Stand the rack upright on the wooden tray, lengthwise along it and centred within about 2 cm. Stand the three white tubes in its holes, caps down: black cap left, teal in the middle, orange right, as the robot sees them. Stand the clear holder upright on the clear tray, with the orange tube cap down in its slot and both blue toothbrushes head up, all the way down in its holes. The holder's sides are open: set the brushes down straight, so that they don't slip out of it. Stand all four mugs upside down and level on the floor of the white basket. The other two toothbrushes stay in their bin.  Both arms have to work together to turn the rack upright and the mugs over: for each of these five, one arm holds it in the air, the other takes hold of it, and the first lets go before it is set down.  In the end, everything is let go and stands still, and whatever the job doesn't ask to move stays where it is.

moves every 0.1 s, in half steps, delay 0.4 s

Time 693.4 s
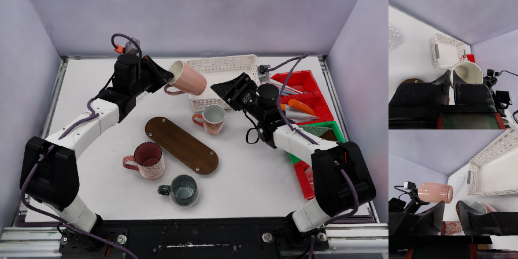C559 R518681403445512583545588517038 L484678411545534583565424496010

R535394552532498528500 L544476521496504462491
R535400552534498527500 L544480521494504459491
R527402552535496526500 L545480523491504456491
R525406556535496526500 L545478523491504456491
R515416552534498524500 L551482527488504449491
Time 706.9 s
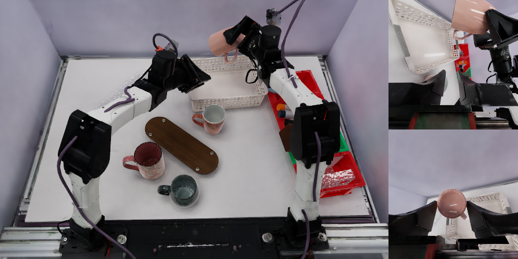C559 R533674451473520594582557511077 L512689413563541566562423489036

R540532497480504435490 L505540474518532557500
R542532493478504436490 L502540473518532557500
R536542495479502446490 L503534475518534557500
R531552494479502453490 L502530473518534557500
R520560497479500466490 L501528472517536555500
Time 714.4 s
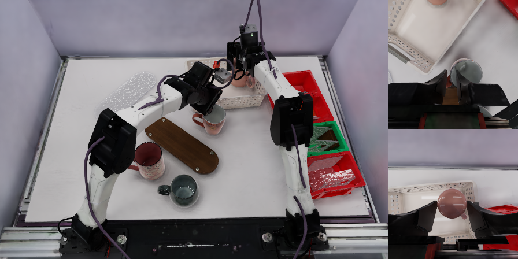C559 R545714454500562579600498502077 L512715401544578544572498431026

R500500500499500498514 L500500500498500501474
R500500500499500498513 L500500500498500501483
L498500501498500501493
R499502496 L497502500498500501493
R499502496 L498500501498498501493
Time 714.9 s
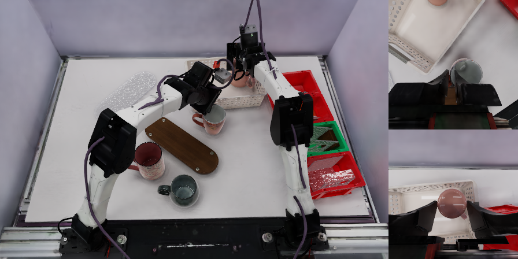C559 R545713455500561579600497502089 L513715401544578544572498431007

R499504496
R499504496
R501506494
R500502493497498500500
R501498494
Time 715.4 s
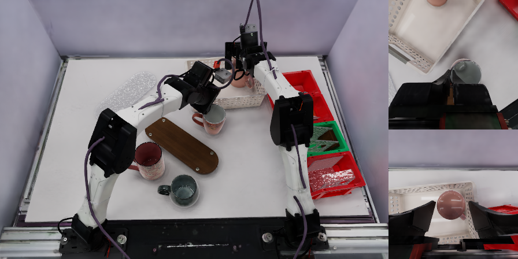C559 R545713455500561580600497501090 L513715401544578544572498431007

R499482496501498502500 L497492500502500499493
R499464496504498502500 L497482500503500498493
R498438497512500506500 L495454496508500494493
R495414496517500509500 L494428495511500491493
R487394493523502523500 L490398490516498488493
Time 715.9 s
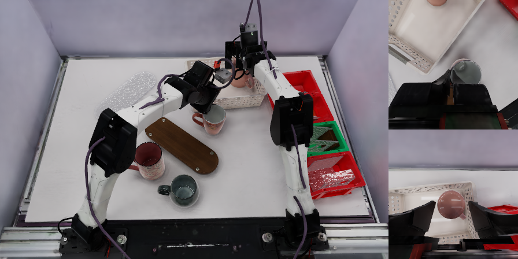C559 R545712455501561579600497502090 L513715401544578544572498431007

R480384490527504532500 L485370487519498483493
R469390486528504546500 L484360492521492471494
R463400485529504554500 L488354504521486461494
R460412480526504560500 L489366519517478449494
R460412478526502563500 L493378530512472440494
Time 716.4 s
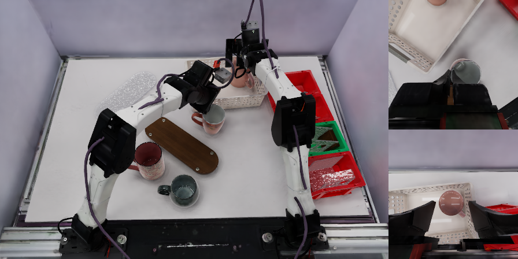C559 R545705454499558582600501500090 L511713399543579543572498431007

R460406475527502565500 L498388534510470434494
R462398471528500566500 L502388532508470431494
R465394464528498566500 L505378529510472427494
R468394459527496568500 L506364528511474423494
R469400456527494568500 L504354528513474422494
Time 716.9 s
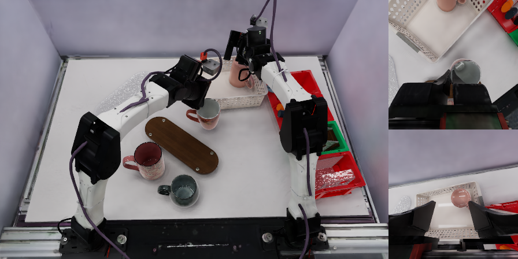C559 R539694449489547587596529497090 L506704400547573549580487441007

R470406455524492567500 L501348527515476421494
R470426465524490567500 L500346523515478421494
R469440473521488567500 L496346518515480421494
R467454480521486567500 L495350516513482419494
R465464481520484565500 L495352519513484419494
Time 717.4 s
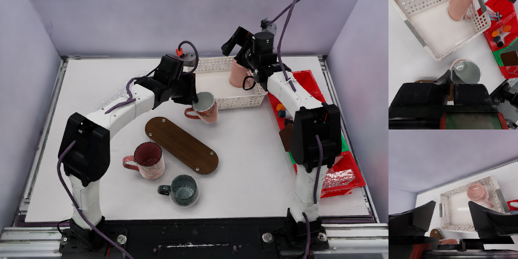C559 R532682441475532591580561500090 L502701403555563555584461461007

R468464474520482565500 L498366530515486418494
R470468470519480564500 L501378537516488419494
R474478462516478563500 L502390542516490419494
R476488455512474561500 L501400544516492419494
R475496448510472558500 L499414544515496421494
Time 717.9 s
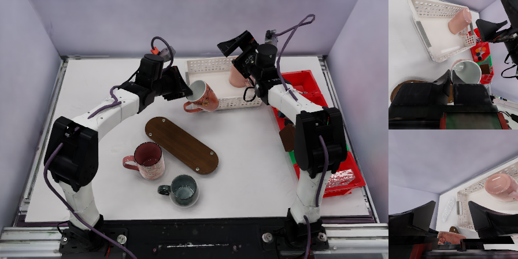C559 R525678437463514592553585508090 L498694407562549561572434480007

R475498441508470557500 L490434540511498423494
R469492443510474545500 L484440528510500427494
R464488450510478535500 L479434516513502432494
R460486458508482524500 L483420508518504438494
R460490465507486515500 L487410500521506446494
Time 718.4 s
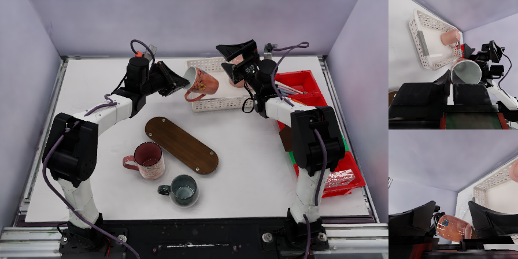C559 R520677431451496587520597516090 L495692415568529567546412492007

R468502474505490509500 L488410494523508452494
R475512481501494504500 L489416489522508460494
R479518486 L486424488522508463494
R483516488 L487432487521508469494
R488514491 L486436488520506470494
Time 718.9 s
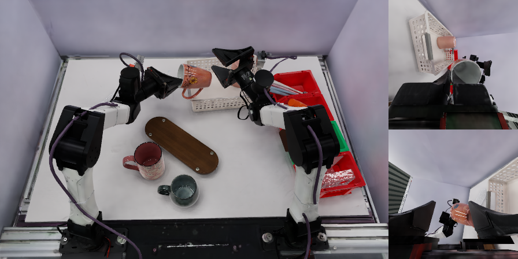C559 R514673425446484582503598521090 L490694419570515569521402500007

R492516493 L486438485519506473494
R495514494 L489436486520506477494
R499514496 L492434486523506480494
R502512496 L495434486523504485494
R502512496 L497436487523504487494
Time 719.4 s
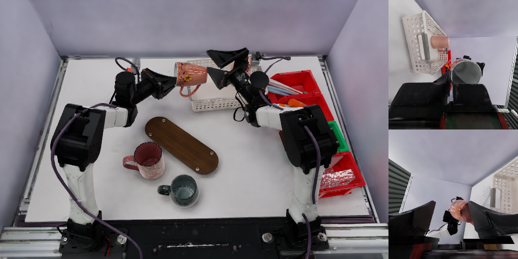C559 R510674424444484581502598521090 L488694419572507569508400502007

R502512496 L497440487521504489494
R502512496 L497442487520504490494
R502512496 L499444488520504490494
R502510496 L498448491520502493494
R502506499 L498452494518500494494
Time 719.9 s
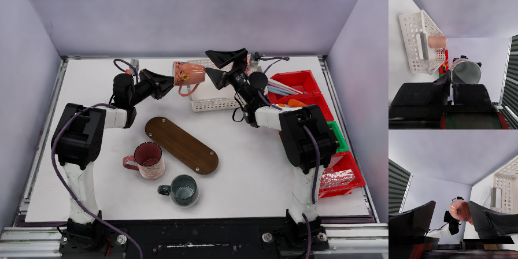C559 R510674424444484581502598521090 L487692419573503568503400501007

L498458497516500495494
L498466497513498497494
L499474498509498498494
L499482498
L498486501
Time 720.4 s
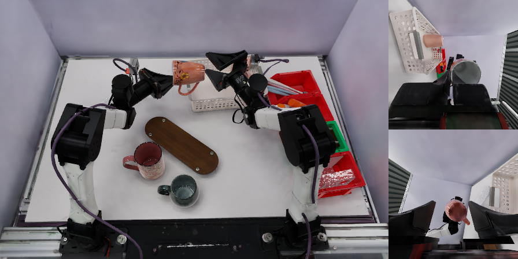C559 R510675423444484581502598521090 L487689418574497567499400496007

L498494501
hold
L500506503
L501508502
L501508502
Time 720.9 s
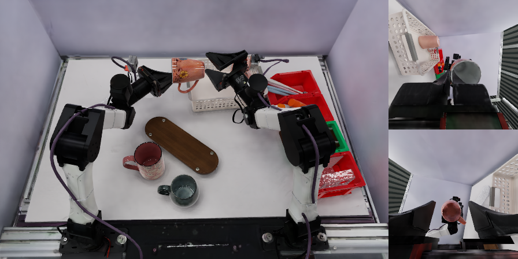C559 R510675423444484581502598521090 L487685417574493567498400491007

L501508502
L501508502
L500508503
L500508503
L501506502
L501506502
L501506502
L501506502
L503504500
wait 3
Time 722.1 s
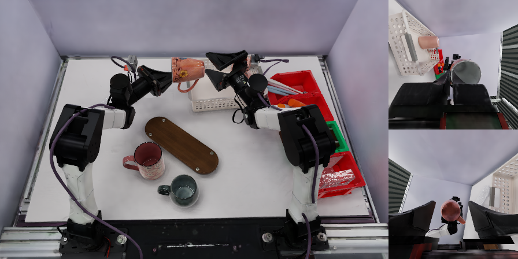C559 R510675423444484581502598521090 L487685417574493567498400492007

hold
R500500497502496503500
R499500496505494504500
R493502488509490508500
R488496481513486510500
R480488475515484509500
R475484471513484507500
R475480471512486506500
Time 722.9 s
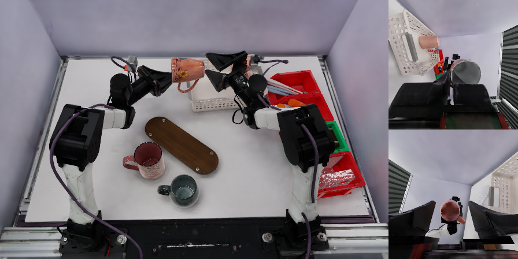C559 R509677424444484581501598520090 L487685417574494567498400493007

R472482471511488504500
R471486472508488504500
R470492475507490502500
R473494475506490501500
R476494478503492500500
